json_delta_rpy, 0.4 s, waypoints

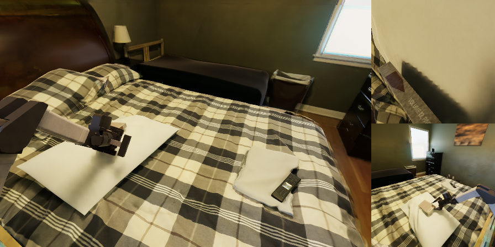R 536 211 192, 68 40 -61, -65 -4 -76, 69. Camera 91 -438 728, 75 38 -54, 48 -88 5

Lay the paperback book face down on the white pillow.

{"arm": {"position": {"x": -49.0, "y": -20.5, "z": 59.2}, "rotation": {"roll": 0.4, "pitch": 1.4, "yaw": 1.0}}}
